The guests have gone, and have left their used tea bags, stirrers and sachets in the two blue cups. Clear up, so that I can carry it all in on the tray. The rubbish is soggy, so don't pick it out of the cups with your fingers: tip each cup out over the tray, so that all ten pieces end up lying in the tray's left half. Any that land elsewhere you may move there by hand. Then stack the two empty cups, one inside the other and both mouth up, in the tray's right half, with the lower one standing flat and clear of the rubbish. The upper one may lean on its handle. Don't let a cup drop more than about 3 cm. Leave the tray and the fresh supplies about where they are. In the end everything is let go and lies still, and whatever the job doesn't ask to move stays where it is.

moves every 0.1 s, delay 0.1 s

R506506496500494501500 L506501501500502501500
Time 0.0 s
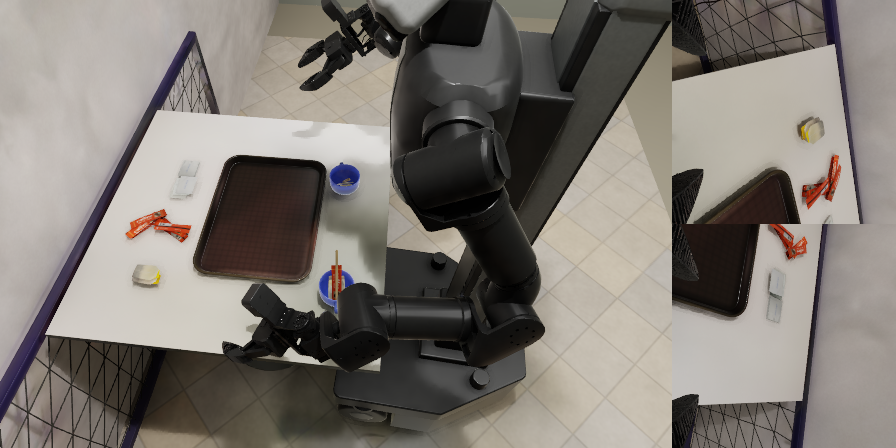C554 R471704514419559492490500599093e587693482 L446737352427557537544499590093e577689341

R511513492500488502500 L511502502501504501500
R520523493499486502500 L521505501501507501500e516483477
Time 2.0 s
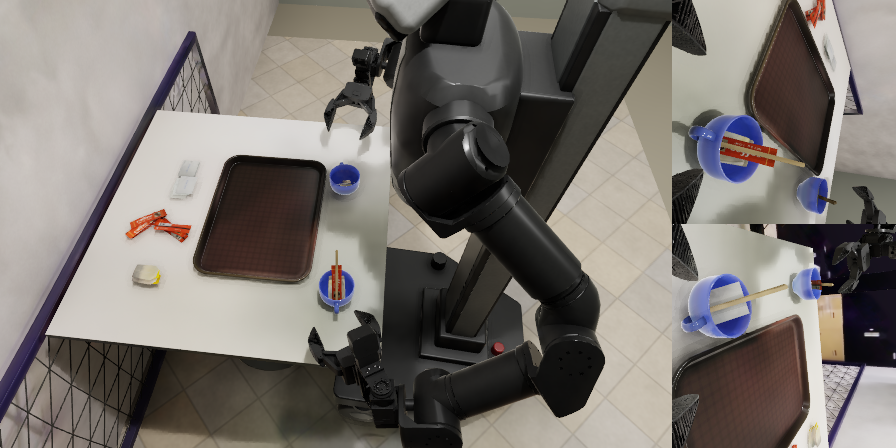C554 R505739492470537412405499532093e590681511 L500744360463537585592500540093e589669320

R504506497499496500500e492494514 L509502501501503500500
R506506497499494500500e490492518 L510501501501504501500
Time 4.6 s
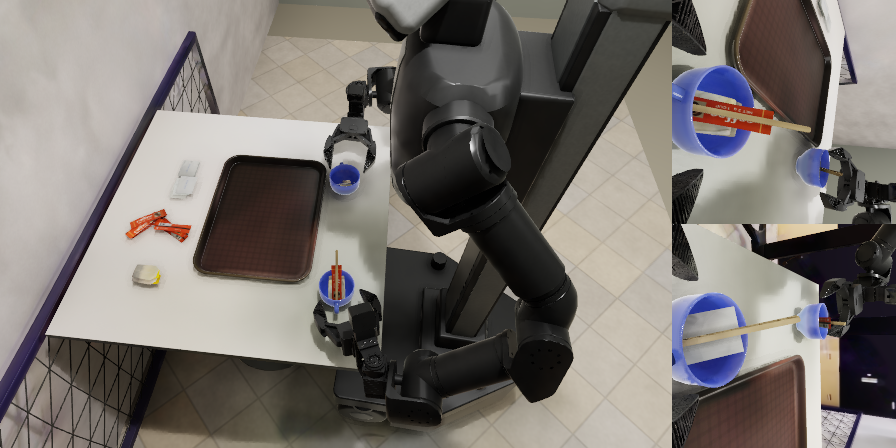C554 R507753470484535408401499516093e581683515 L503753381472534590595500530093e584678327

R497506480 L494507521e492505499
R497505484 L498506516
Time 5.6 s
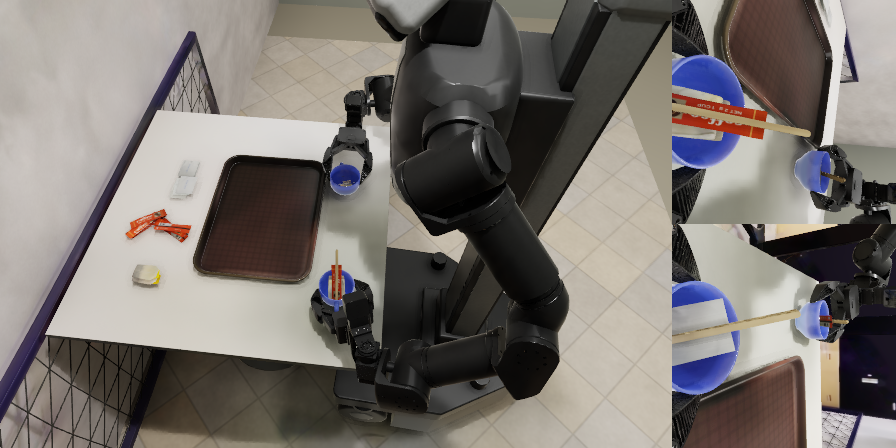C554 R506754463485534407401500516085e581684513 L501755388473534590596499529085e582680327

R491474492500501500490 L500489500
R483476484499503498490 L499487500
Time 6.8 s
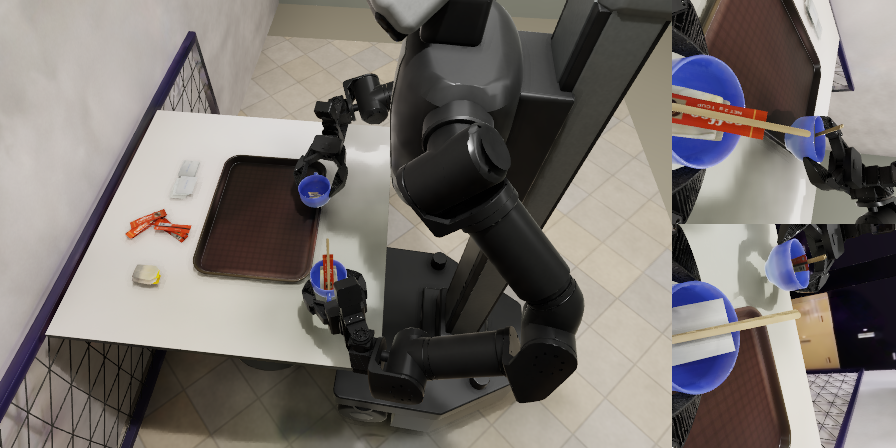C554 R484743442472534410407511534085e581687508 L495744388470535589595499533085e586675324

R476497479499505497490 L485494502501496501490
R472493472498505498490 L481492503501496501490
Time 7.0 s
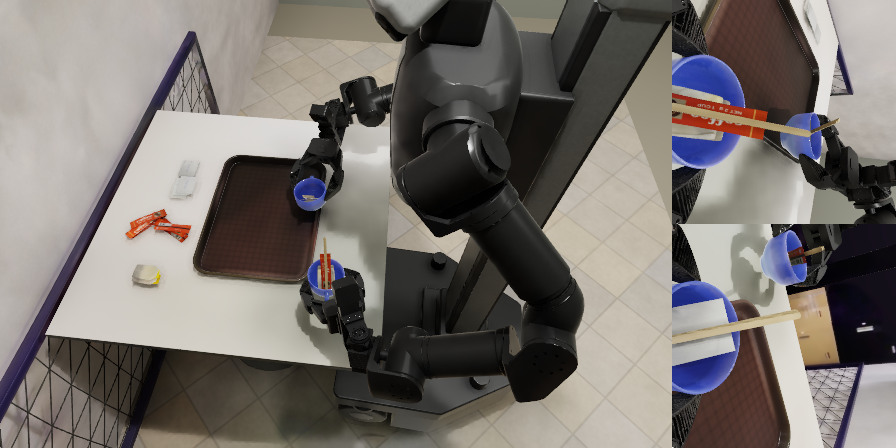C554 R480744438469535412408515537085e579689506 L493743388467535588594499535085e586675324

R482494482498503499490 L486493502
R482495482498503499490 L487493502500498501490
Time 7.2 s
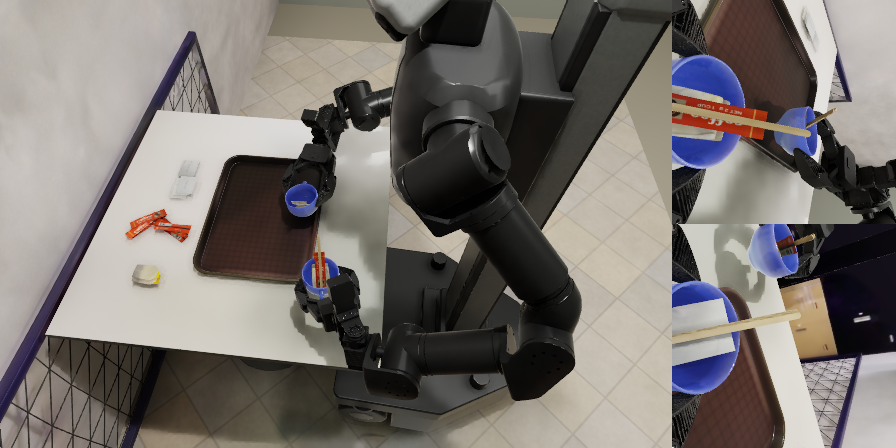C554 R476743434468535412409516539085e578690504 L490743388466534588593499536085e585676324

R476497478499505497490 L484494502500497500490
R472494472498506498490 L481492503500496501490
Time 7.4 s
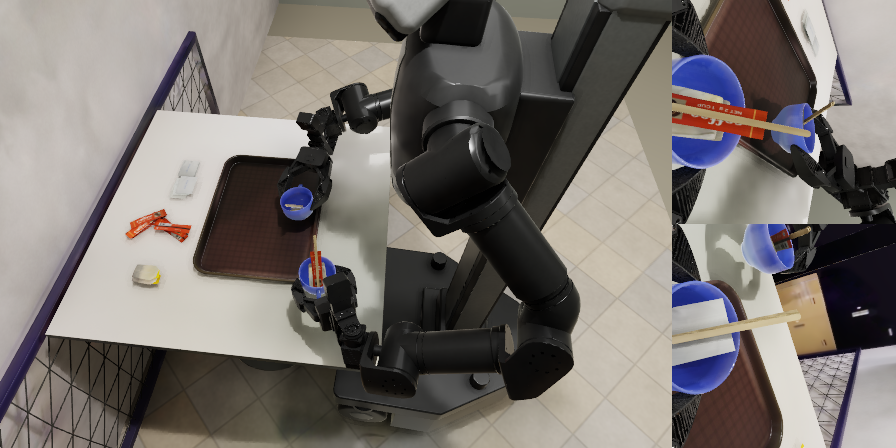C554 R471743430465535413412519543085e575692500 L487742389465535587592499538085e585677325

R481493482498503500490 L486493502501497501490
R482495482498503499490 L487494503501498501490e495502498
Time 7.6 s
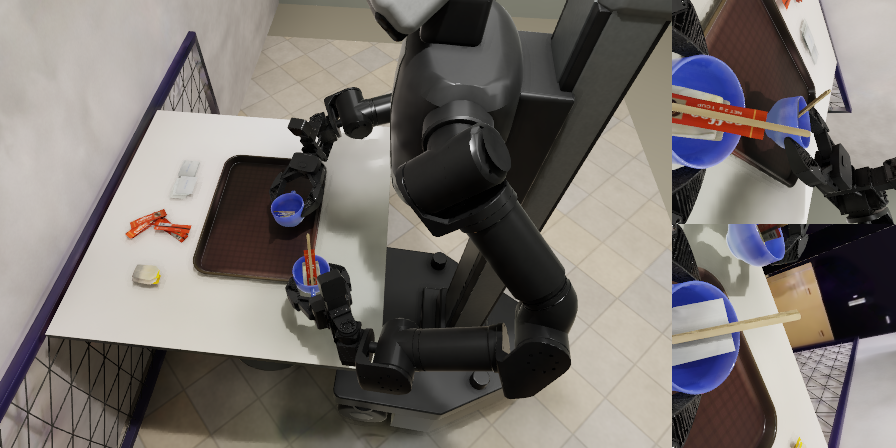C554 R468742426463535414413520545085e573693498 L485741389463535586592499540085e584677325

R476499479499505497490 L484494502500497501490e494503498
R475495473498505498490 L483493503500497501490
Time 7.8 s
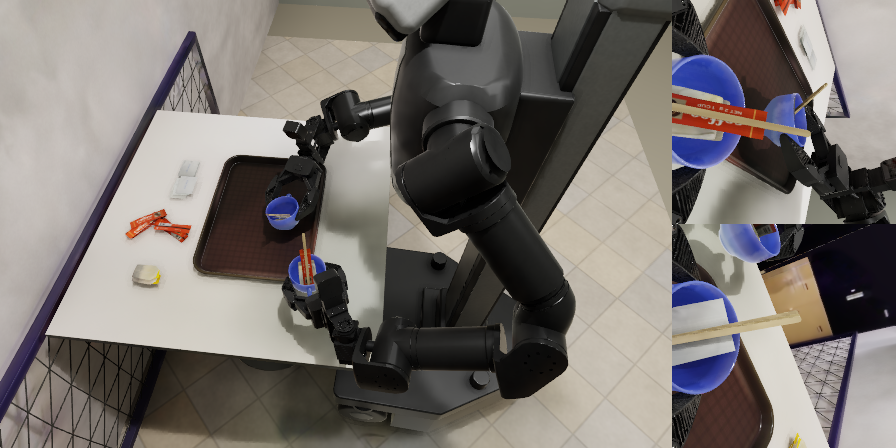C554 R463743421460535415416523549085e570695494 L481740389461535585591499542085e583678325

R482495482498504499490 L488494503
R485496486498503499490 L490494503501498501490
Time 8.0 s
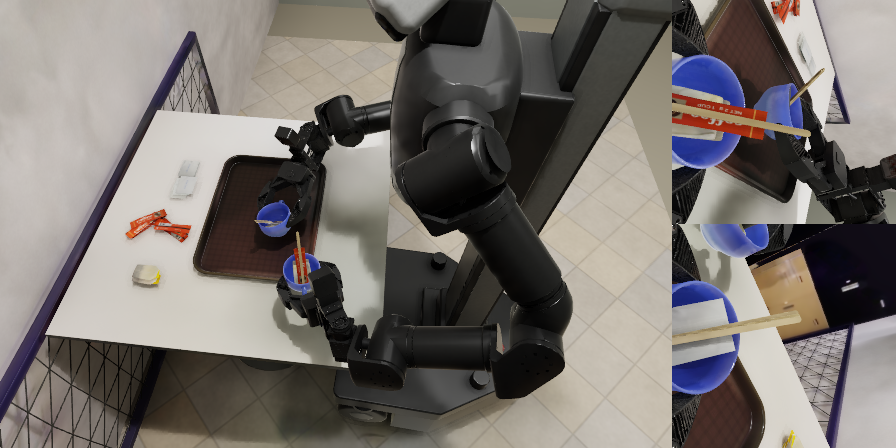C554 R459742418459535416417524551085e568696491 L479740389460535585590499543085e582678325

R485498487499503498490e486501500 L490495503
R486496487499502499490e486500503 L490495503
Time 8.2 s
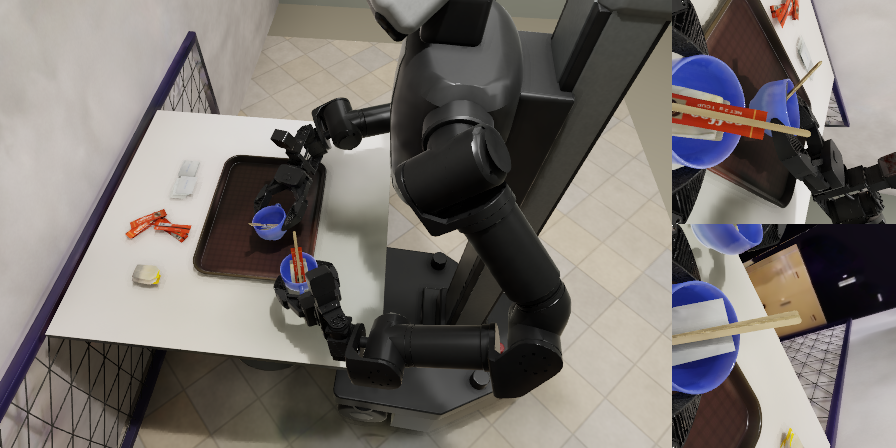C554 R456742415457534417419526553085e566696489 L478740389459535584590499544085e582679325

R490497490499501499490 L492495503501498501490
R491499492 L494496502
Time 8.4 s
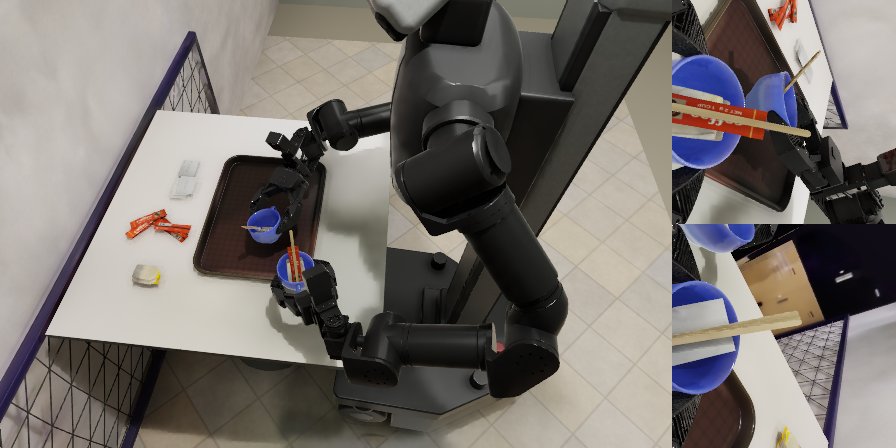C554 R454742413456535417420527554085e563697489 L475739389457534584589500546085e581680325

R492497492499502500490 L495496503e498499497
R493497494e493498507 L495497502
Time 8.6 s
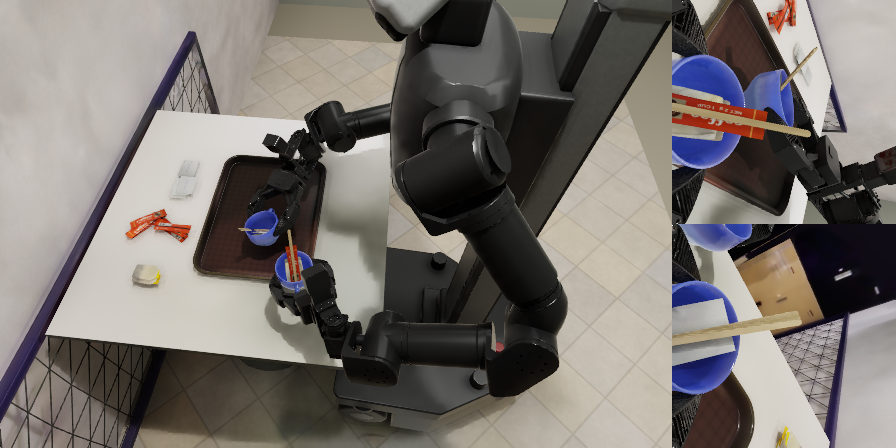C554 R452742412455535417421528554085e562697489 L475739390457534583589499546085e581680325

R496497494e492498510 L496496502
R496499496500500500490 L497497502500499500490
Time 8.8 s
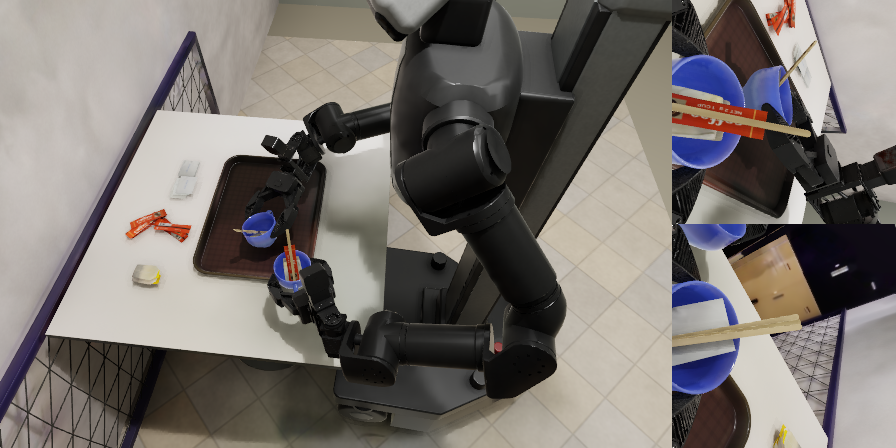C554 R451741410454534418422528555085e561697490 L474739390457534583589499546085e580680325

R495498495 L496497502
R494498494499501500490 L497497502
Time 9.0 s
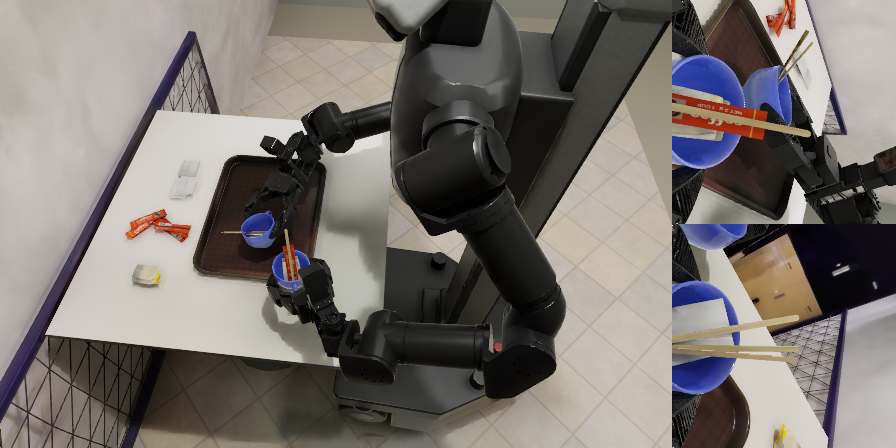C554 R451742410454535418422529556085e559696490 L473738390456534583588499547085e580680324

R496497496e494498506 L498497501
R499498498e495498509 L499497501
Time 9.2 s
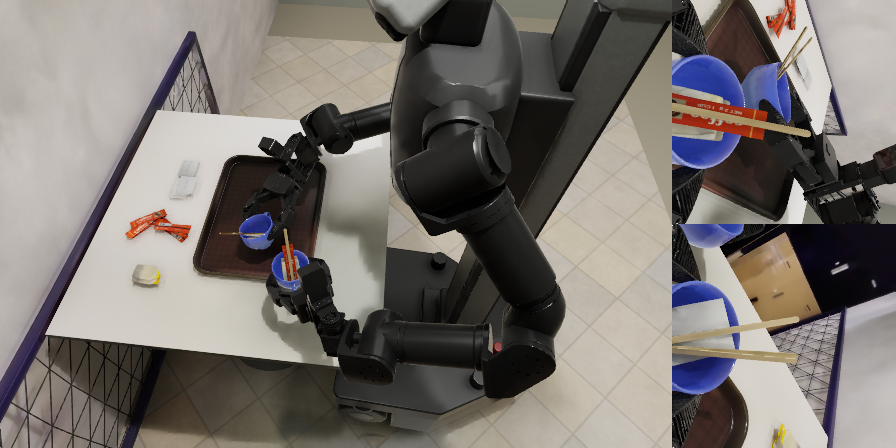C554 R450741408454534418423529556085e559696491 L473738390456535583588499547085e580680325

L499497501
R499498499 L499498501
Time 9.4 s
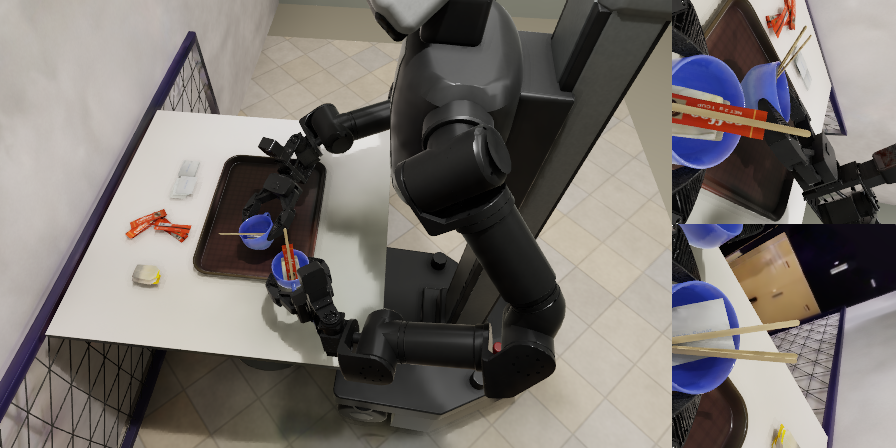C554 R450741409454534418422529556085e558696492 L473738390456534583588499547085e580680325

R498497499 L499498501
R498497500 L499498501
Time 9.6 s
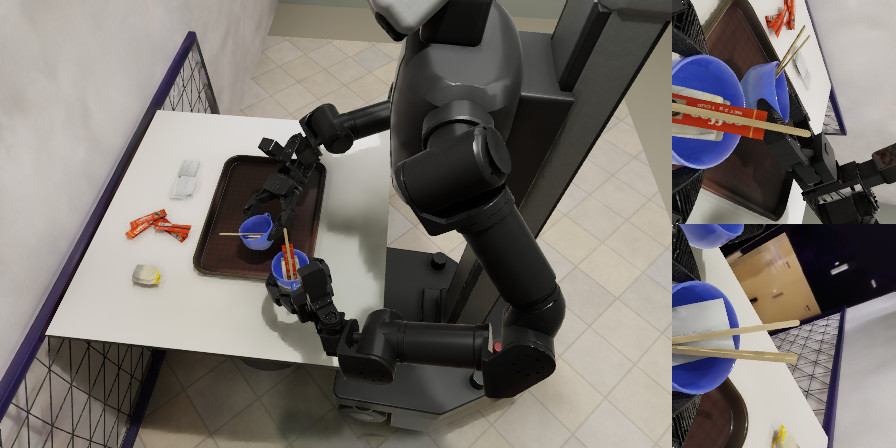C554 R450741409454534418422529556085e558696492 L473738390456534583588499547085e580680325

R499498500
hold
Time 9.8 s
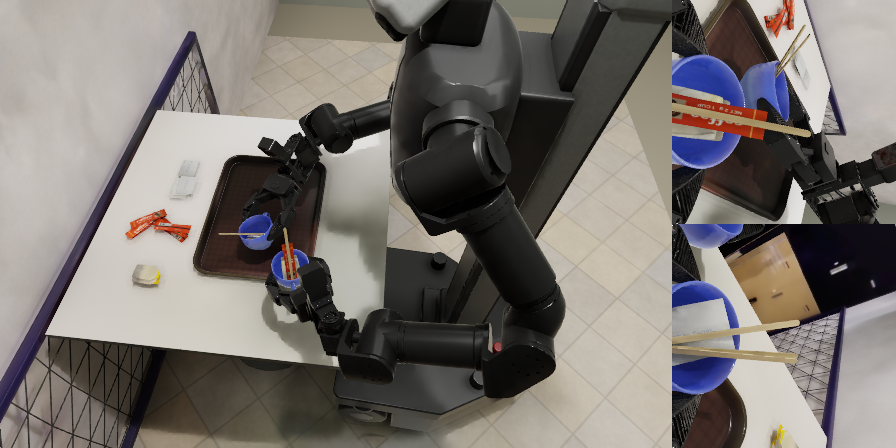C554 R450741409454534418422529556085e558696492 L473738390456534583588500547085e580680325

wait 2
R500499500494504489490
R500500500488509479490
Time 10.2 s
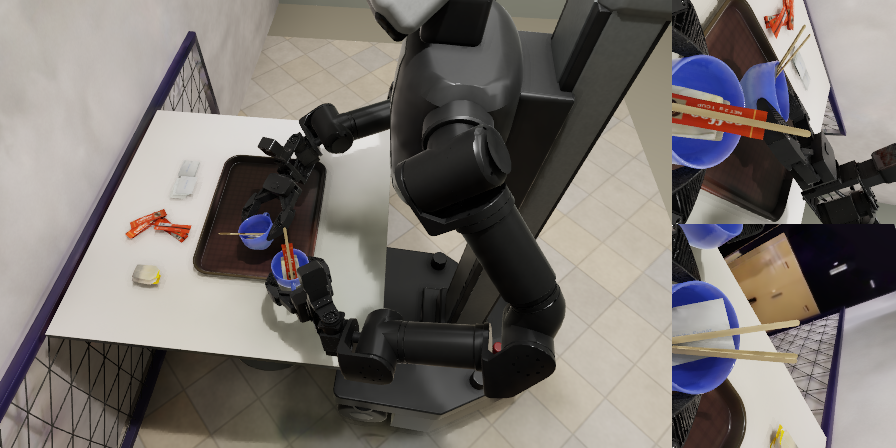C554 R450742409455535418426536557085e558696491 L473738390456534583588500547085e580680325

R498497500481514470490
R499498500477517462490
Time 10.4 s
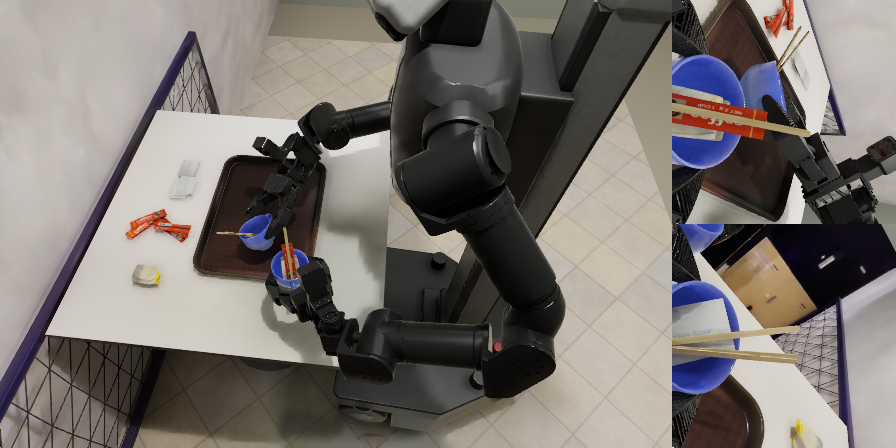C554 R450741408454535418437552557085e558697488 L473738390456534583588500547085e580680325

R497497502476518461490e491503475
R496497503476518461490e488501473
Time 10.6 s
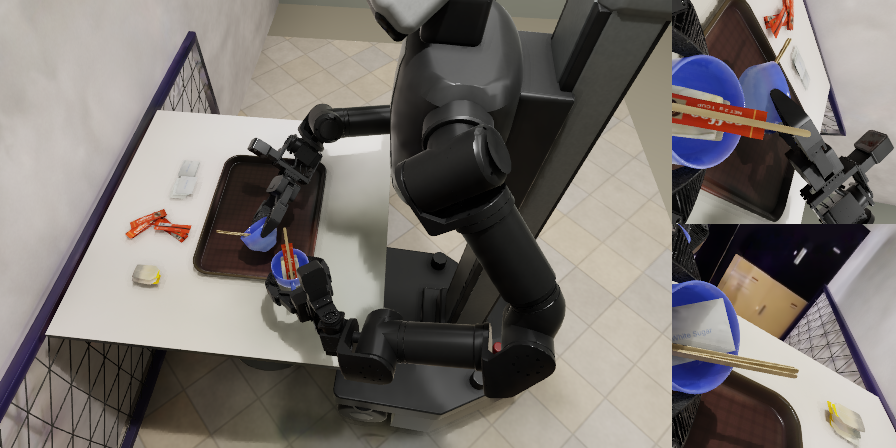C554 R450741408454535418463577553085e557698481 L473738390456534583588500547085e580680325

R498501504477517460490
R496497502475518461490
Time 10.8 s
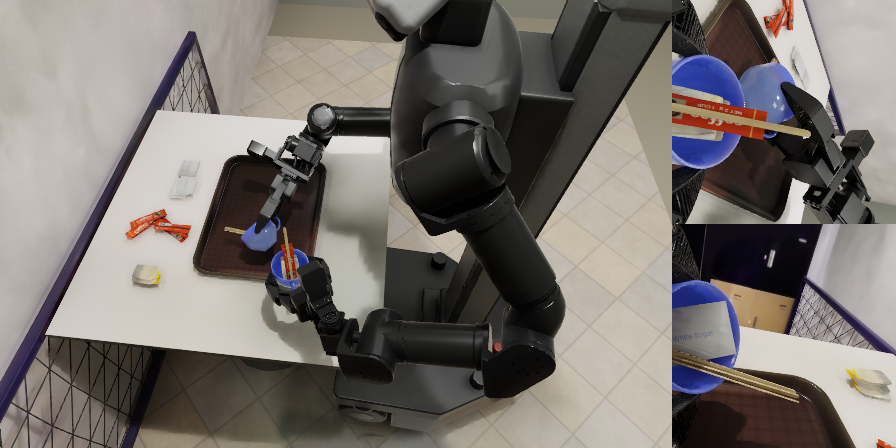C554 R450741408454535418495591542085e555698477 L473738390456534583588500547085e580680325

R498501503475518459490
R501504501474518456490
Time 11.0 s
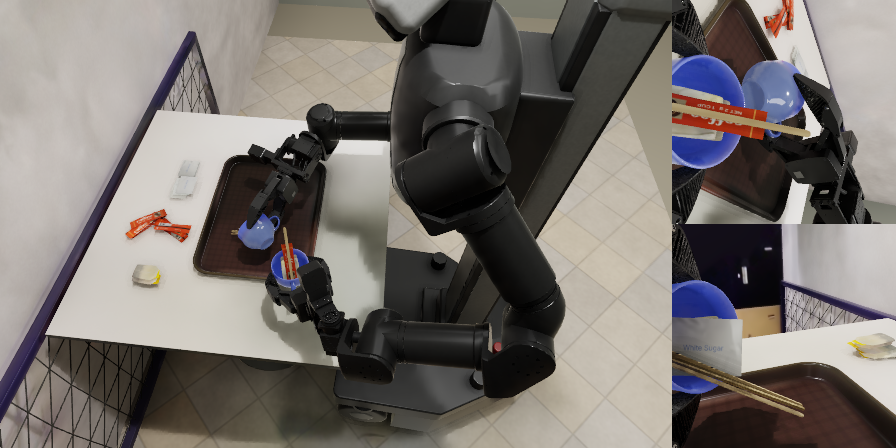C554 R448740409453534419530593522084e554698475 L473738390456534583588500547085e580680325

R505504498472518453490
R509505495471518452490
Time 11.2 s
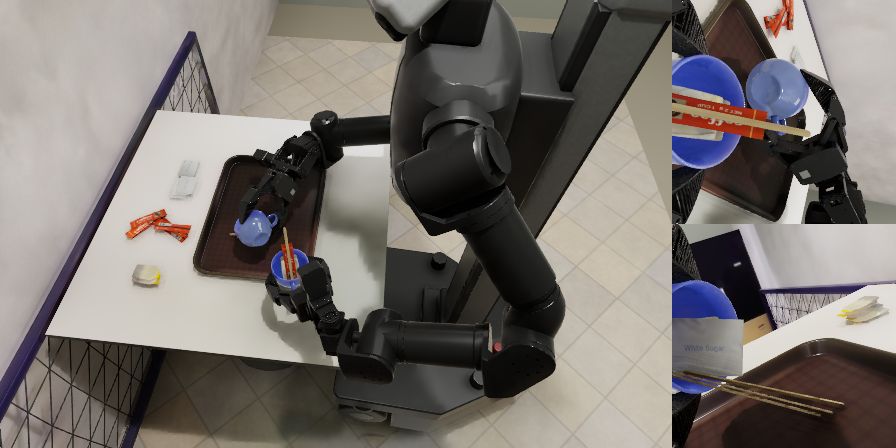C554 R447740411452535420558581500084e556698474 L473738390456534583588500547085e580680325

R510504492471517453490
R509500490474515459490e519500498
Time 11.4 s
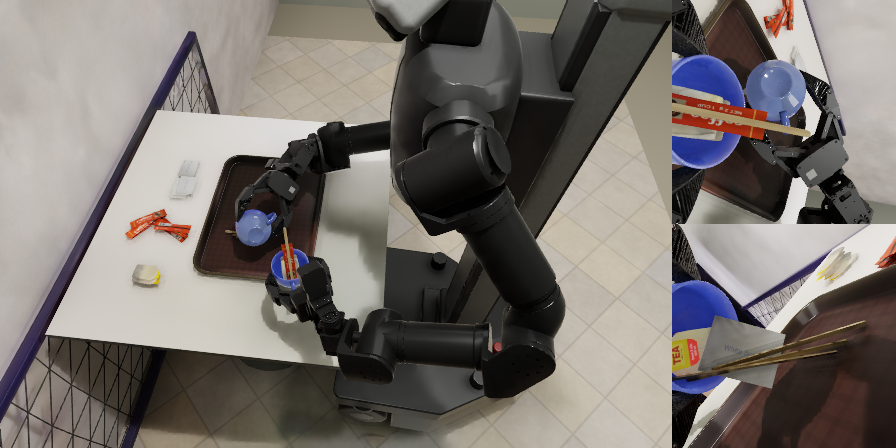C554 R448741411452535419578560480084e559698473 L473738390456534583588500547085e580680325

R505496493486508479490e510500501
R505497495497500497490
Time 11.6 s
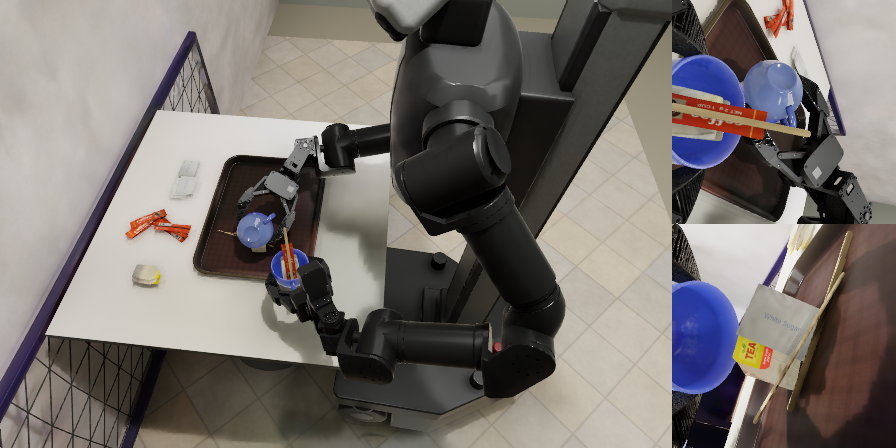C554 R449741409453535419587534464084e562698472 L473738390456534583588500547085e580680325

R502500498
hold
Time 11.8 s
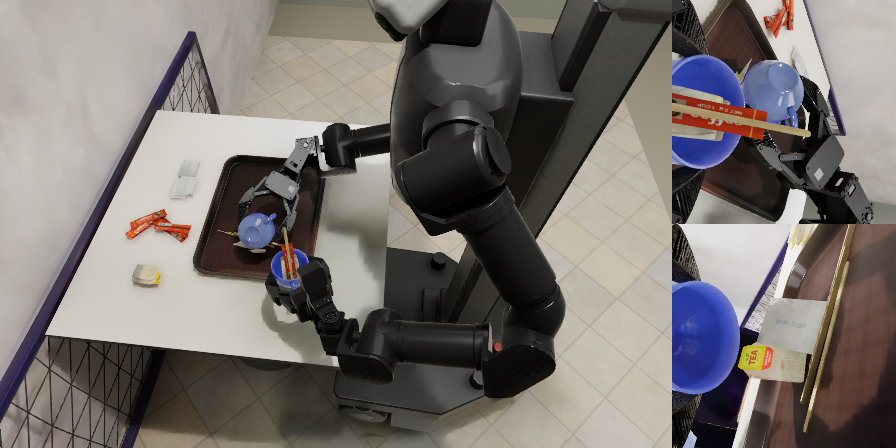C554 R449741409454534418588532464084e563698473 L473738390456534583588500547085e580680325

hold
hold
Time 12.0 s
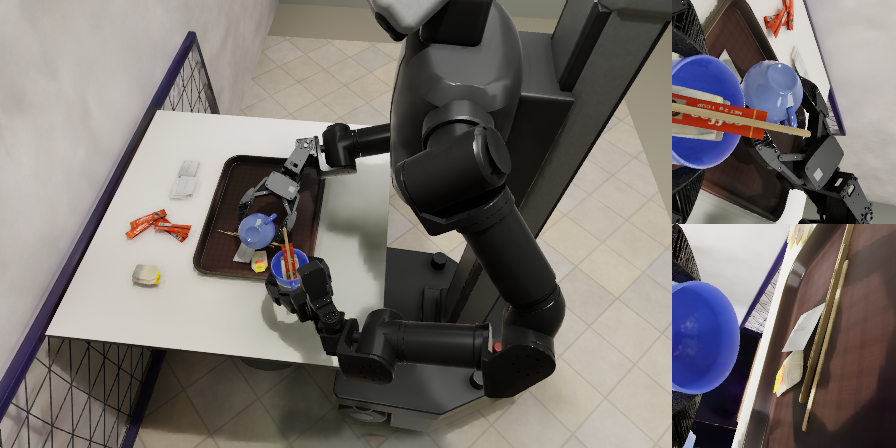C554 R450741409454534418588532464084e563698473 L473738390456534583588500547085e580680325

R501500499511492519490
R500500500522484537490
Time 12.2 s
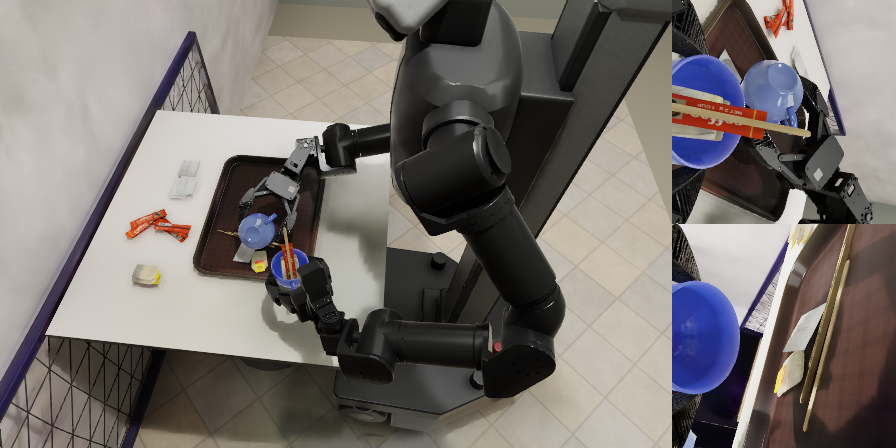C554 R449740408453533418586539467084e562698474 L473738390456534583588500547085e580680325

R501504503526482541490
R500502502526482542490e476491547
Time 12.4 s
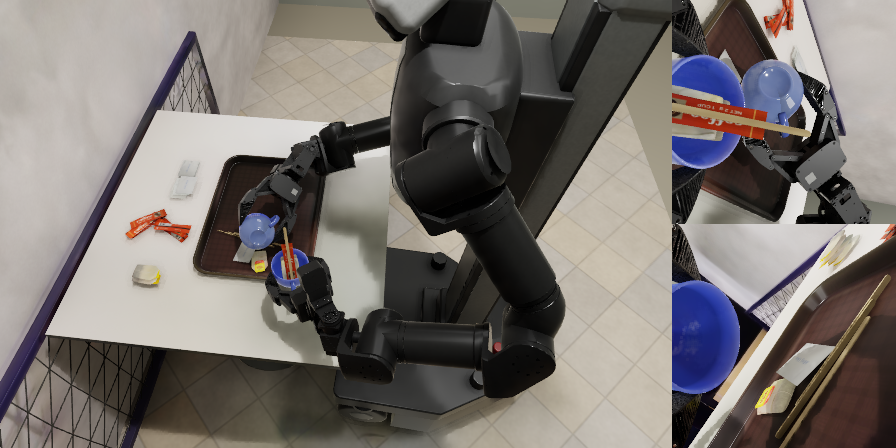C554 R450741408453533418573567486084e559698482 L473738390456534583588500547085e580680325

R501501500526481542490e478489542
R502500499527480542490
